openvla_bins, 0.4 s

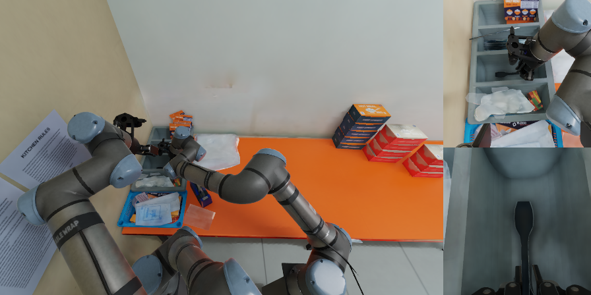R -314 112 1135, -38 61 70, 0 -75 66, 14. L -307 26 729, 4 24 97, 100 2 -4, 88. Camera 975, 0 -66 -75

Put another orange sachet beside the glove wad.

132 116 114 128 128 128 42 128 128 128 128 128 128 255
